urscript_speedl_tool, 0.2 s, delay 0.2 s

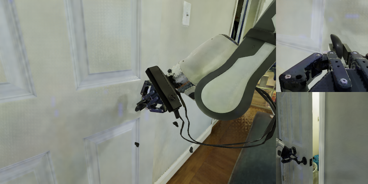R 16 218 491, -62 67 40, -46 -73 50, 19. Camera 358, 0 31 95, 100 -1 0

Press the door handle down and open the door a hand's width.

speedl(in_tool([0.000, -0.001, -0.002, 0.00, 0.00, -0.04]), a=5)
rq_move(245)
